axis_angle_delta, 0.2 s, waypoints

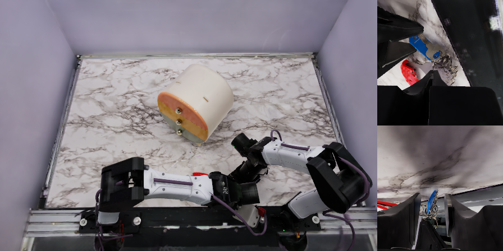R 97 -114 16, -24 28 -93, -75 -66 0, 33. L 67 -68 53, 14 -25 -96, -86 44 -24, 2. Camera -164 38 965, 49 0 -87, -1 -100 0

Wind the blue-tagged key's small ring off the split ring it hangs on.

right position: -0.1 0.1 -1.2; rotation: -0.39 0.39 -0.83 1.1; gripper: 3.2
left rotation: -0.10 0.99 -0.04 0.1; gripper: 0.0
